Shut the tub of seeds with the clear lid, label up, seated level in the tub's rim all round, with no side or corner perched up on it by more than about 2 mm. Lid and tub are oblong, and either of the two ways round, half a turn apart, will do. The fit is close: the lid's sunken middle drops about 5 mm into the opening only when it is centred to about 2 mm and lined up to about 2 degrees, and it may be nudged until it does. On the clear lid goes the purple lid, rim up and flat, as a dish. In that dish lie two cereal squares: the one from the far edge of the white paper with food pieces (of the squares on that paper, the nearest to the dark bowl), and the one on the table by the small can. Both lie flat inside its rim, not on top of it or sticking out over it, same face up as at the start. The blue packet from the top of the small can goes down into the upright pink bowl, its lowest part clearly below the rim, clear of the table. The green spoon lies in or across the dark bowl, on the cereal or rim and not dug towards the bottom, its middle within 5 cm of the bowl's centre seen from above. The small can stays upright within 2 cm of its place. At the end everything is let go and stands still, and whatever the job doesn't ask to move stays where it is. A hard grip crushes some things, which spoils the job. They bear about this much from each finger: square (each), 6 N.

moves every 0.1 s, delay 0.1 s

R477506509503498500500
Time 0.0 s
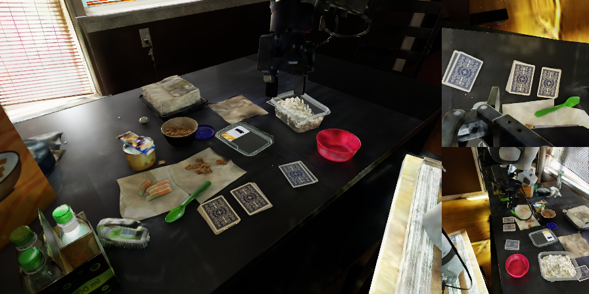C537 R528559362497593464426474438088e615447319

R455512517505497500500
R434518525507495500500
R422522528508494499500
R416526531509494498500
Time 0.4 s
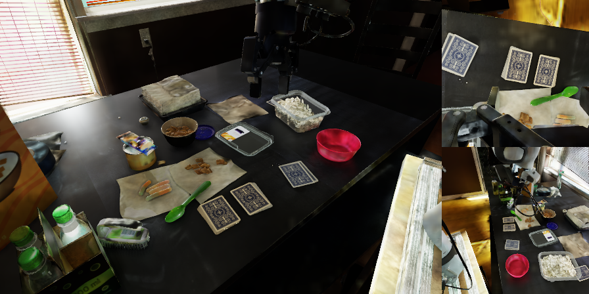C537 R516562367496595469429476434088e607447324

R415527533509495498500
R415526534509495498482
R416524535509496498482
R416523535510496498485
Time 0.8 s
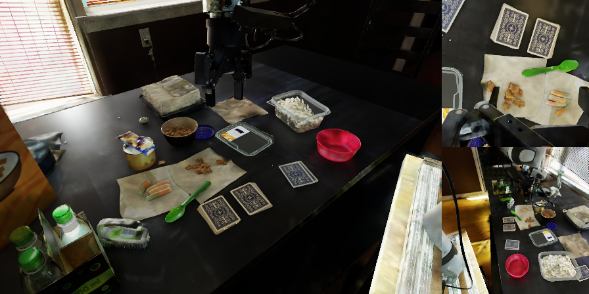C537 R493568375498597478433482428076e588452334

R415523535510496499495
R414524535510496499500
R414524534510496499500
R414524535510496499500
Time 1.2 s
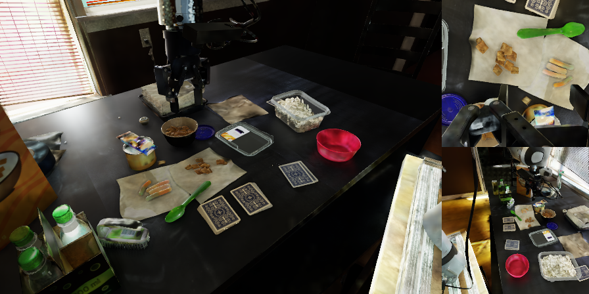C537 R471574384499599487437489423071e571462342

R415524534510496499500
R423522532509496498500
R430520530508497497500
R444516526507498497500
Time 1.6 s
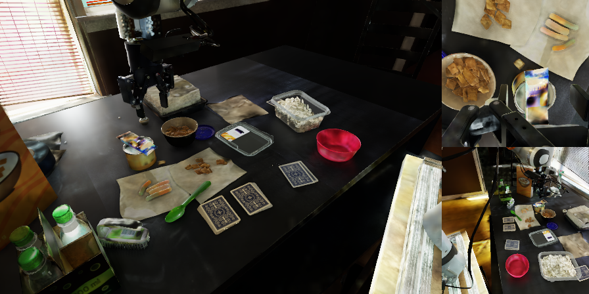C537 R450580392498600494441494419071e556476347

R454512522507499498500
R470508516505500498500
R483503511504500498500
R492500508503501497500
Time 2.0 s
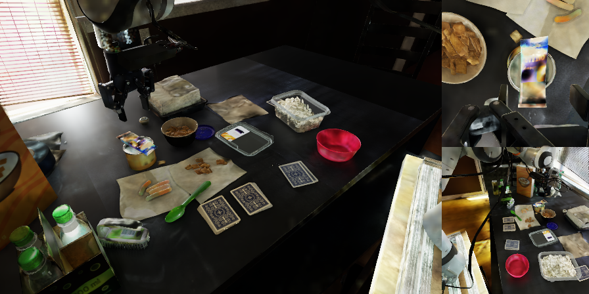C537 R439584396498600497443497418071e548487349

R497498506503501497500
R499498505503501497500
R500499504503501498500
R500500502
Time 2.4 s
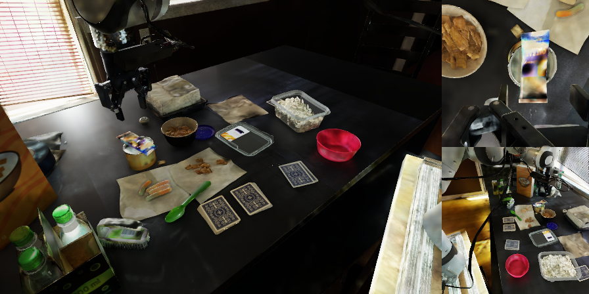C537 R438583397499600499443499418071e547490349

hold
hold
hold
hold
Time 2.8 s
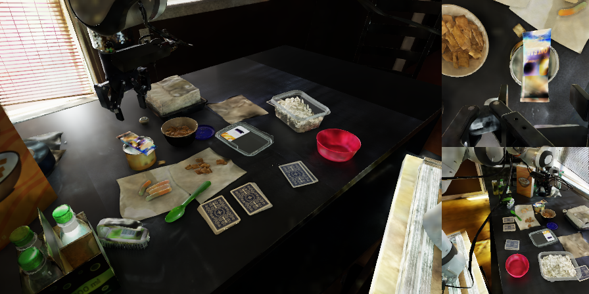C537 R438584397500600500442500418071e546490349

hold
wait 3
R499513498
R497526497
R496538496
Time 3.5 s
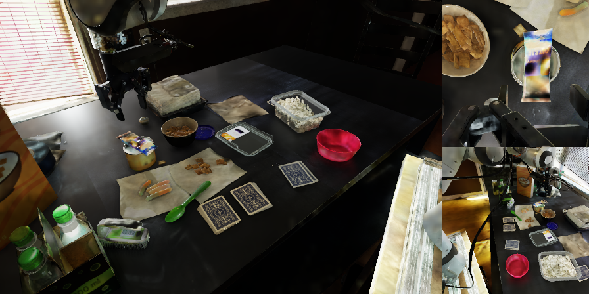C537 R439585397501600500442501419071e545492349

R493543495
R492536496
R492530497
R493523499
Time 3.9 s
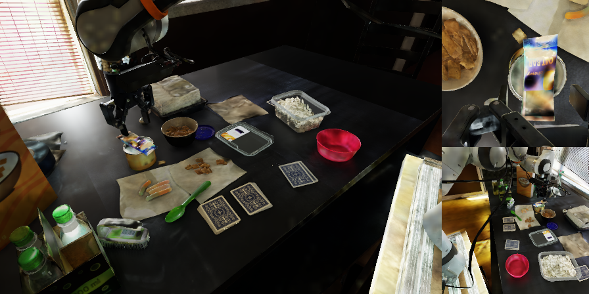C537 R438597396502600500442501418071e543496350

R493518500
R493515500500499502500
R493511500
R493509500
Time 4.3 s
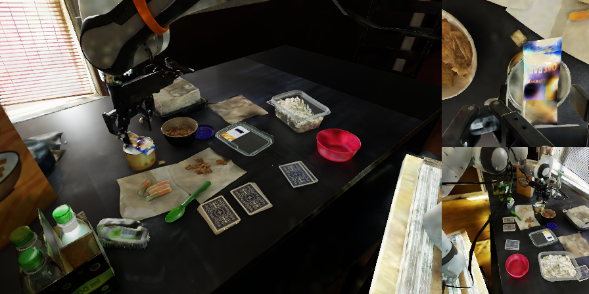C537 R438602396502600500442501418071e542498350

R493509500
R493510500
R493511500
R493511500
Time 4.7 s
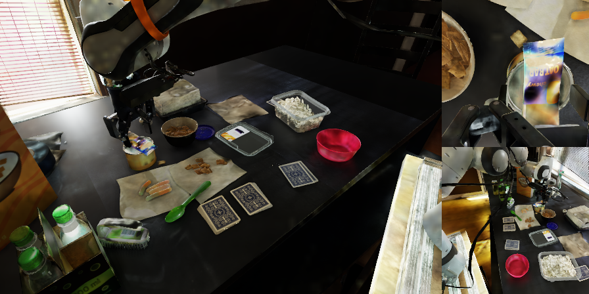C537 R438604396503600500442501418071e542500350

R493508501
R493505501
R493503501
R494501501
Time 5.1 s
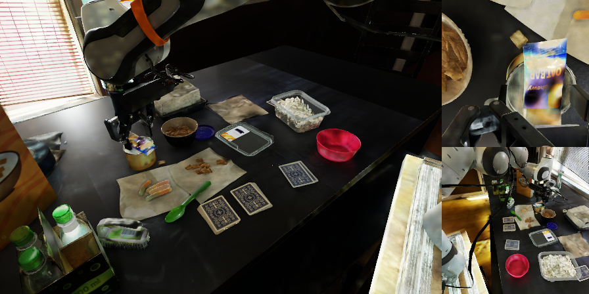C537 R438606396502600500442501418071e542501350

R494501500
R495501500
R497502499
R498501499
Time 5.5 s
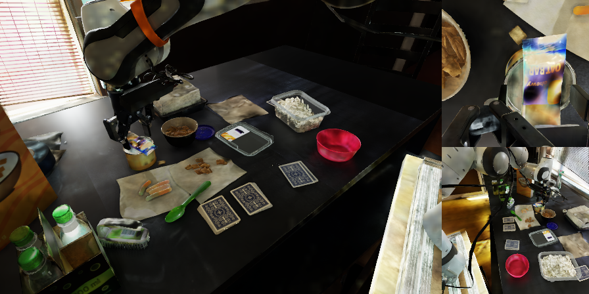C537 R437606396501600500442501418071e541501350

hold
hold
hold
hold
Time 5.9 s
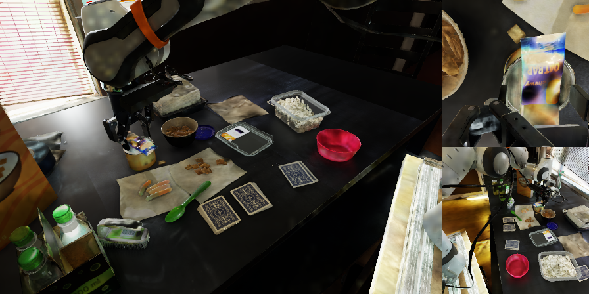C537 R436606396500600500443500418071e541502350

R501500500500500500460
R501500500500501500460
R501500500500501500460
R501500500500501500460
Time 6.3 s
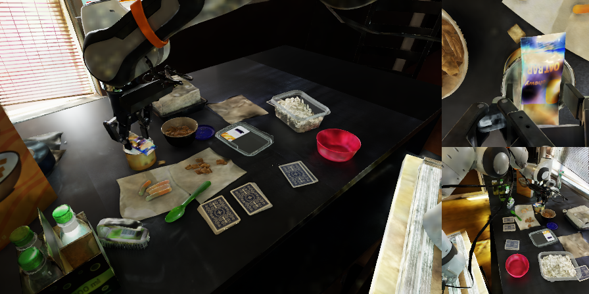C537 R436606396500600500443500418049e541502350

R501500500500501500460
R501500499500501500460
R501500499500501500460
R501500499500501500460
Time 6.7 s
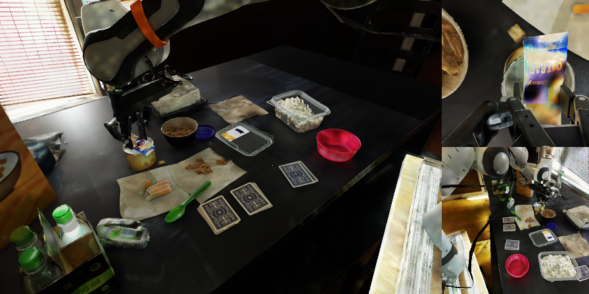C537 R436606396500600500443500418044e541502350

hold
hold
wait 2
R501481499
R501462499
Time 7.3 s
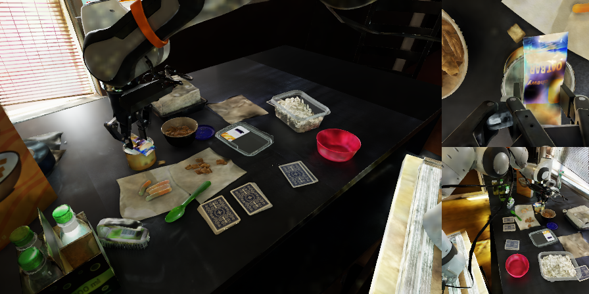C537 R436606396500600500442500418044e542500350

R510446499500499500490
R520435499499498500490
R547446498499493499490
R570462498499489500490
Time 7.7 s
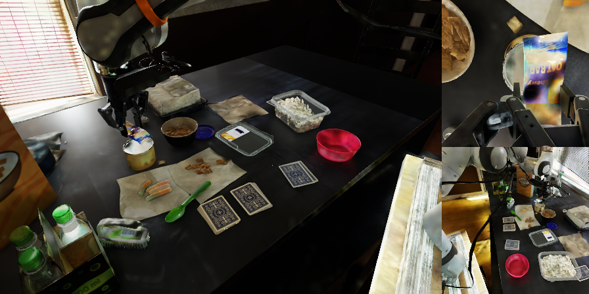C537 R436592397497600502443500418044e546492349

R588480497499486500490
R597490496499484501490
R602495491499484502490
R601495488499483503490
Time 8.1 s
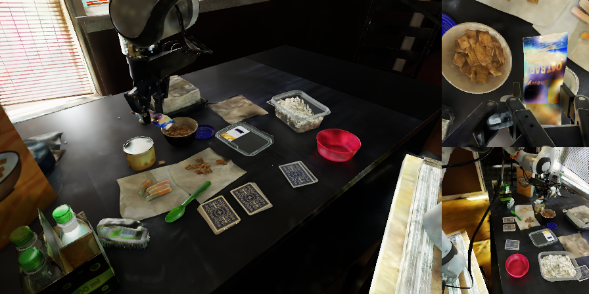C537 R457589400496600502453500412044e558475348

R599493487499483503490
R596490488499483504490
R593489489499484504490
R590488490500484505490
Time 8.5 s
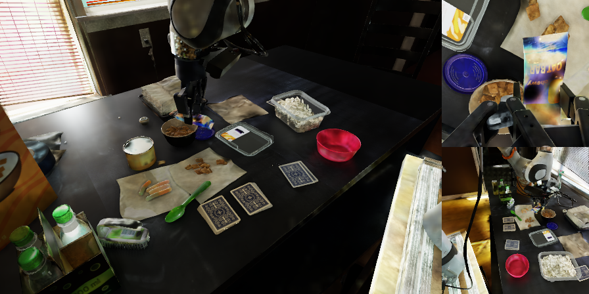C537 R483589399493600501466498406044e573462345

R588489491500484505490
R587489492501483506490
R585489493501483506490
R584488494502483506490
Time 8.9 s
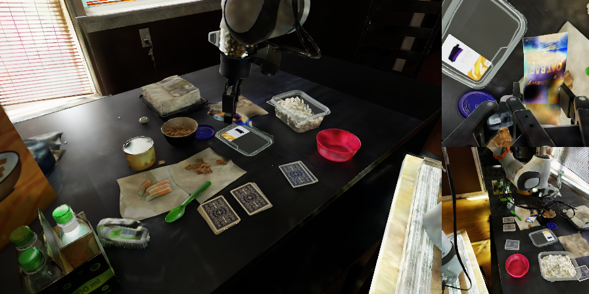C537 R508590399490599499479497402044e587454340

R582488495502483505490
R581487496502484505490
R580487497502484506490
R579488498502484506490
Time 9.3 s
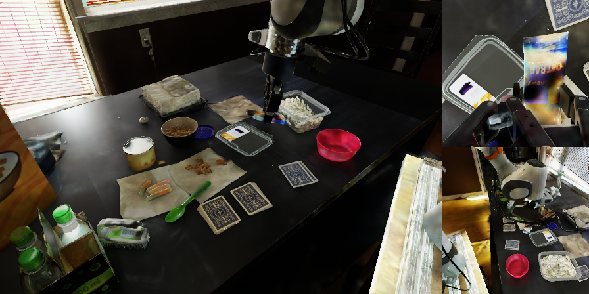C537 R533589398487599497493496400044e600449333

R579488499502483507490
R577488499503483507490
R576488499502483507490
R574488498502484507490
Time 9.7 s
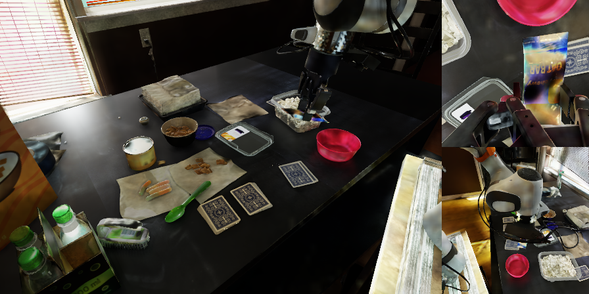C537 R558589399483599496507498400044e611447326

R566492498501485506490
R558495498501486505490
R537504499501489504490
R519512499501491502490
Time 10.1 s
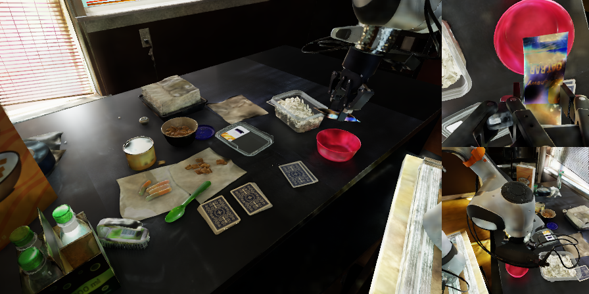C537 R576590398479598495517498401044e619447322

R506509501501493501490
R499505504502495501490
R496501506502497501490
R496498507502497501490
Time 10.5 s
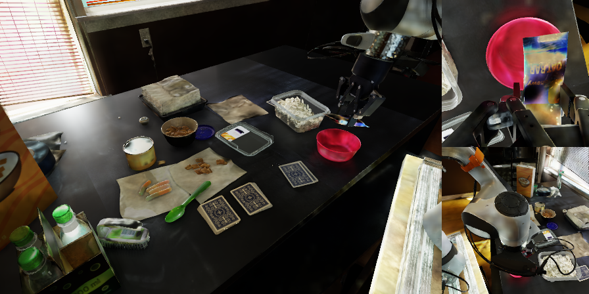C537 R579593396479598494520498402044e619447323

R496497507502497502490
R496497507502497502490
R496497507
R497497506
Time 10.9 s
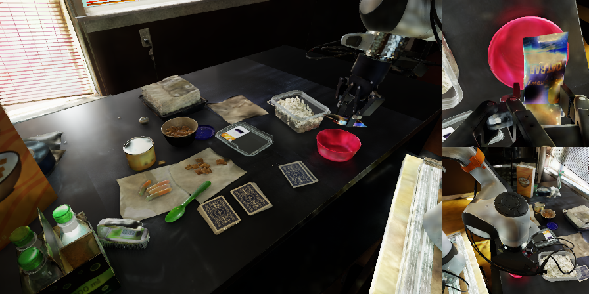C537 R578593397478597495522500403044e619447323

R498498505
R499498504
R499499502
hold
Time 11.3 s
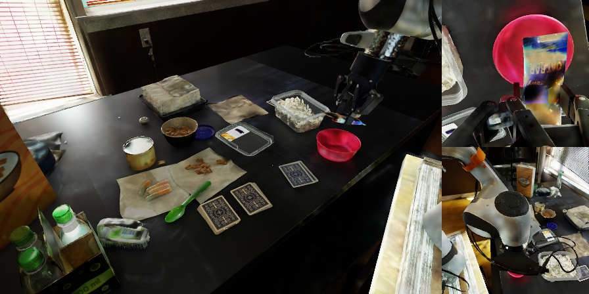C537 R578593398478597496523501403044e619447323

hold
hold
hold
hold
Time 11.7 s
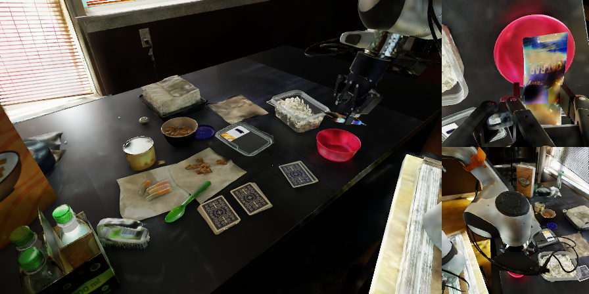C537 R578593398478597495523501403044e619447324

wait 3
R502512499
R504524499
R505524500
R505530502
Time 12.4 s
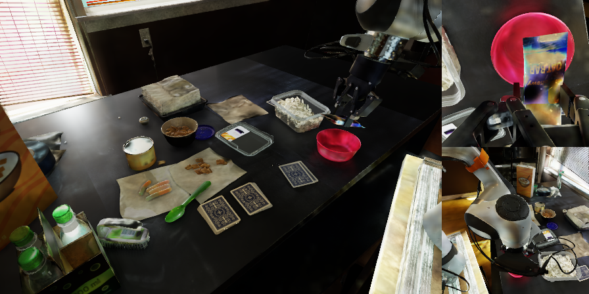C537 R578596397476597494523499403044e617447327

R504529503
R502527504
R502525504502500497490
R503522505502500497490
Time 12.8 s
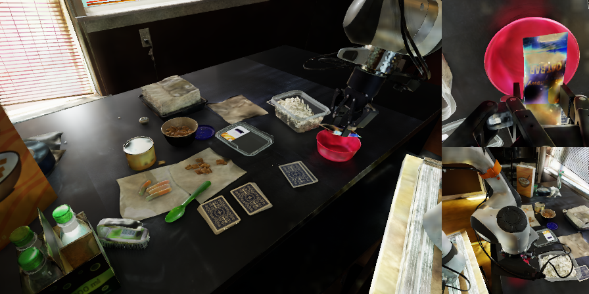C537 R577603396476597493522499403044e610448334

R503518505502499497490
R503516505502499498490
R504511505502499498490
R503510504502500498490
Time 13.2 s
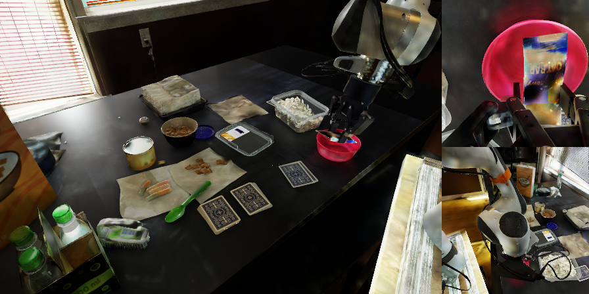C537 R576608397476597493522498403044e605449339

R503510503502500498490
R502511502502500498490
R503510502502499498490
R503507503502499497490
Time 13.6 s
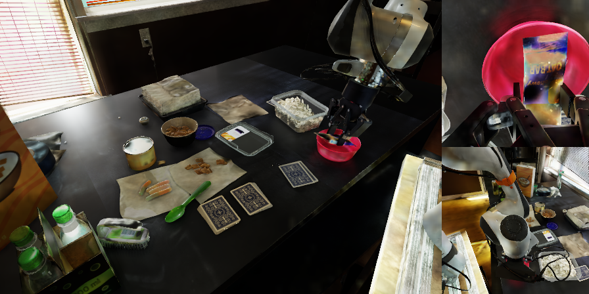C537 R576610397476597493522498402044e602450341

R504505503502499497490
R504503503503499497516
R504502502503500498516
R504501501502500498516
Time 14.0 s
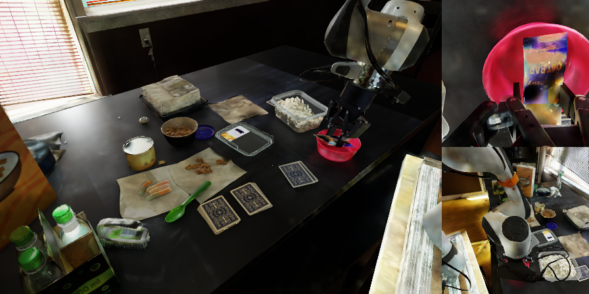C537 R576611397477597493523499403051e600451343

R504501500502500498510
R504501499
R503501498
R502501496
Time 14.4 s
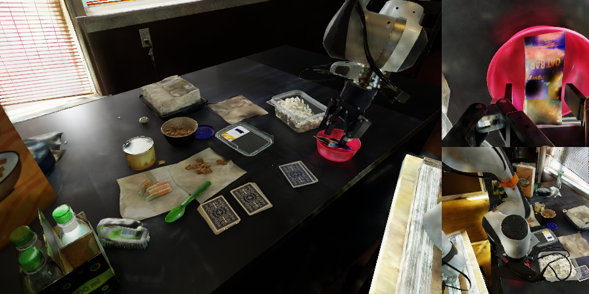C537 R577611398478598495523500403061e599451343

R502500497
R501499498
hold
hold
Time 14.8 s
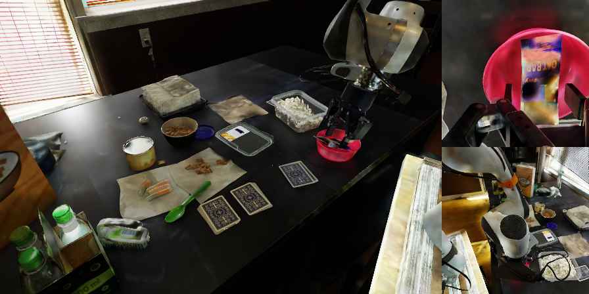C537 R577611397479598495523500403061e599451343

hold
hold
hold
hold
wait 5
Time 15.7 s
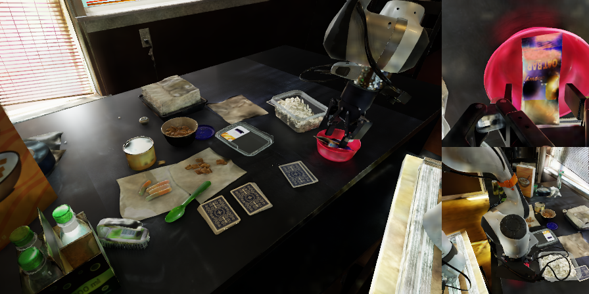C537 R577611398479598495522500403061e600451342

hold
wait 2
R505483501
R508465502
R506449504
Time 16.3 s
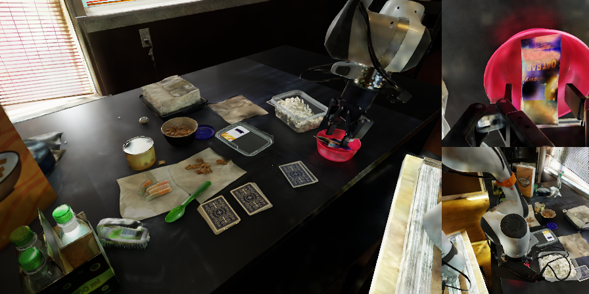C537 R579609399482598495524499403061e604450339

R500438503500501504500
R482443507499512503500
R467453512498523500500
R450470516497531496500
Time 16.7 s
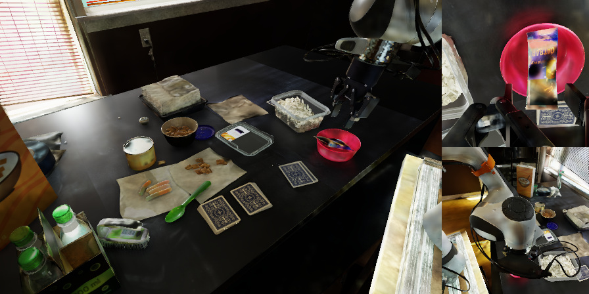C537 R576593402479598498514501401061e615447329

R439484521496533493500
R434493527495534492470
R433499531494535491470
R432503534493536491473
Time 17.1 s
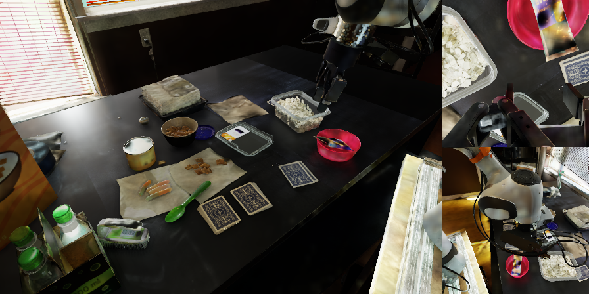C537 R559585408483599504479500402048e612447327

R430505535493536491482
R429506535493535491491
R428506534493535491500
R433508531493531491500
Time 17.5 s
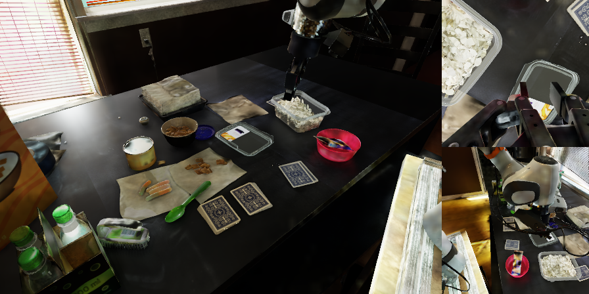C537 R540582417491599504445499416030e602449335

R439509528494528491500
R451511523495522492500
R460511519495518493500
R474512512496511494500
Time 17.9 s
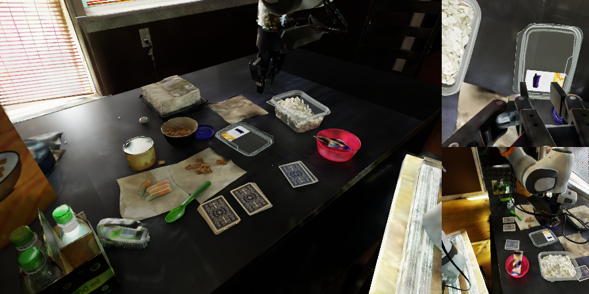C537 R526581424496600503425499433030e593453343

R484512507496506495500
R491512503497502496500
R494512500497500496500
R495511498497499496500
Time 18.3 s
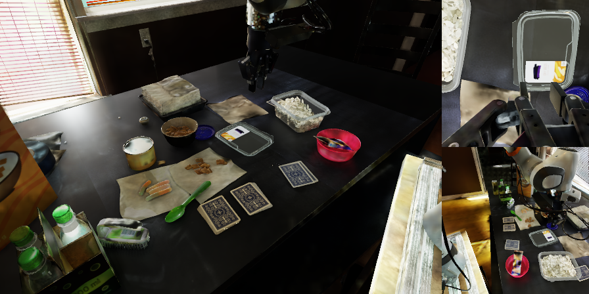C537 R523581426497600502422499438030e589455346

R495511498497499496500
R495510499498499497500
R496508500
R498505501
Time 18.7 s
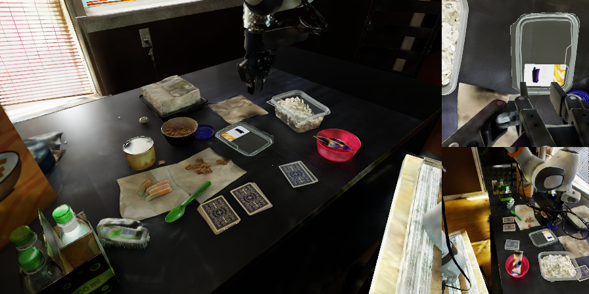C537 R522584425500600500422500437030e587456347

hold
hold
R501497500
R501497499
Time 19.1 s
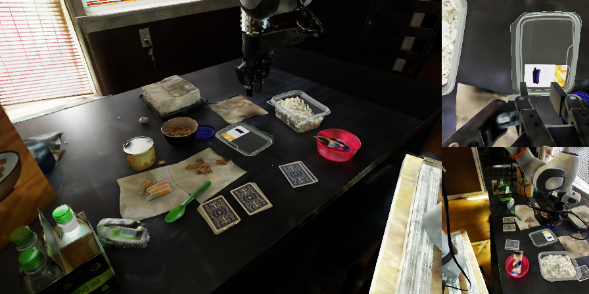C537 R521585426501600500422501437030e586456348

R501498498
R501498498
R501498498
R501498498
R501498498
R501499497
R502499497
R502500497
R502501497
